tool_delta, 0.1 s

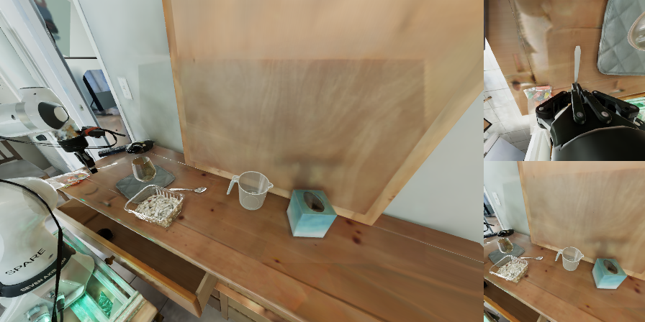R -663 470 554, 9 100 -1, 85 -9 -52, 6. Camera 536, 3 57 82, 100 -5 0

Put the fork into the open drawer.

R479517493495502527494
